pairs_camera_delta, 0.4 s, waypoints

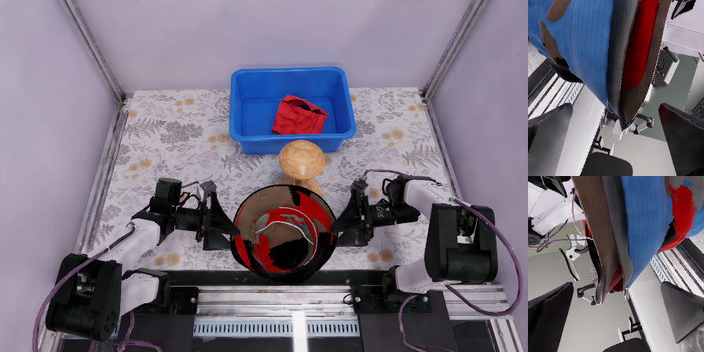R 184 147 871, -96 17 23, 28 50 82, 92. L -82 155 878, 97 14 21, 25 -54 -80, 91. Camera 976, -2 -51 -86

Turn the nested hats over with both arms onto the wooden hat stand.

R: position x=-38 y=+9 z=+23 rotation rx=+0.0 ry=-4.5 rz=-0.7 grip=-1 | L: position x=+38 y=+2 z=+21 rotation rx=+1.3 ry=+4.2 rz=+1.6 grip=+1
